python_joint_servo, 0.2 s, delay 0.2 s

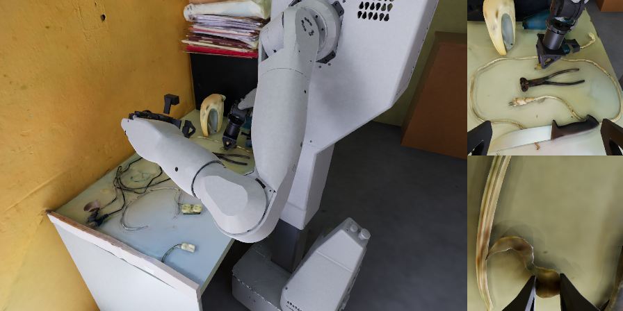R joints -33 -37 81 107 84 38 59, 395 -5 18, 26 13 -95, -47 88 -1, 19. L joints -37 49 25 -121 26 10 74, 332 302 281, 15 -87 -47, -98 -17 1, 89. Camera -353 864 770, 52 -64 -57, -78 -63 0
right.servo_j([-0.583, -0.650, 1.406, 1.867, 1.471, 0.670, 1.033])
right.gripper.move(0.019)
left.servo_j([-0.646, 0.858, 0.445, -2.115, 0.459, 0.179, 1.295])
left.gripper.move(0.089)

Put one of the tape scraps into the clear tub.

right.servo_j([-0.590, -0.655, 1.394, 1.893, 1.431, 0.685, 1.075])
right.gripper.move(0.000)
